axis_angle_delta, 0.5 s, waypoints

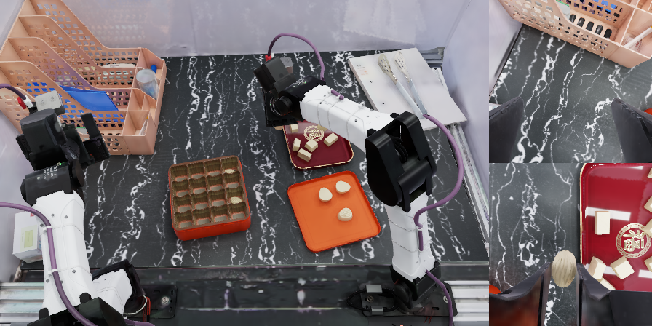R 432 -39 101, 62 6 -78, 10 -99 1, 25. L 265 412 213, 77 33 -55, 40 -92 0, 91. Camera -222 25 929, 53 2 -85, 0 -100 -3

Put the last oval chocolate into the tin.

right position: -12.0 9.5 1.3; rotation: -0.08 0.15 0.99 42.3; gripper: 1.2
left rotation: -0.13 -0.91 -0.40 0.1; gripper: 9.2
